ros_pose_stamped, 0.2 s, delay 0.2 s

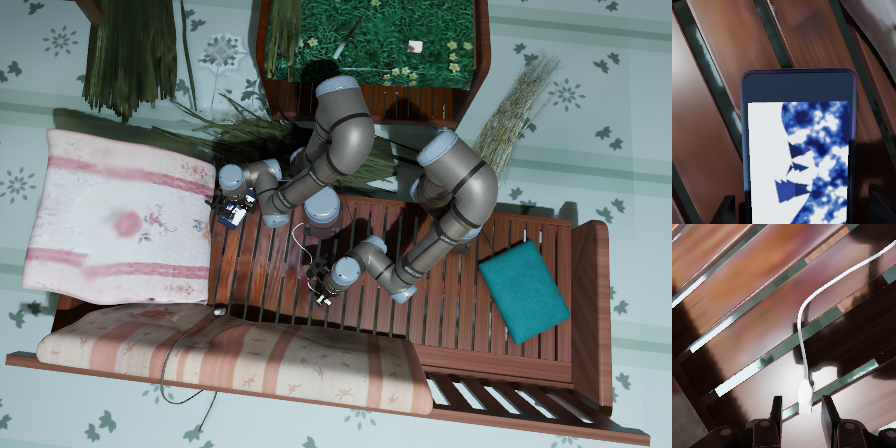R -282 195 72, -14 20 -97, 80 -56 -23, 30. L 10 558 38, -2 12 -99, 39 92 10, 88. Camera -464 137 1750, 25 3 -97, 12 -99 0
right_pose: {position: {x: -0.2822, y: 0.1954, z: 0.0721}, orientation: {x: -0.883, y: -0.453, z: 0.018, w: 0.123}}
right_gripper: {position: 0.0304}
left_pose: {position: {x: 0.0096, y: 0.5577, z: 0.0380}, orientation: {x: -0.197, y: -0.979, z: -0.057, w: 0.020}}
left_gripper: {position: 0.0876}

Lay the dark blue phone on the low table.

right_gripper: {position: 0.0302}
left_pose: {position: {x: 0.0109, y: 0.5561, z: 0.0349}, orientation: {x: -0.198, y: -0.977, z: -0.077, w: 0.024}}
